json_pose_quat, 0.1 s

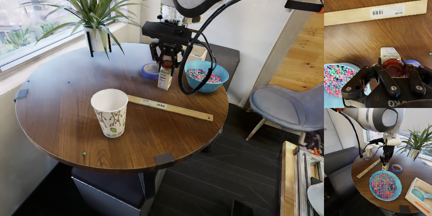R 673 2 72, 0 0 -100, 98 19 0, 44. Camera 422 506 390, 33 -67 -66, -85 -52 10
{"arm": {"position": [0.673, 0.002, 0.072], "rotation": [0.001, 0.637, 0.771, 0.000], "gripper": 0.044}}

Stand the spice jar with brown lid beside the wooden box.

{"arm": {"position": [0.677, 0.001, 0.069], "rotation": [0.000, 0.634, 0.773, 0.000], "gripper": 0.004}}
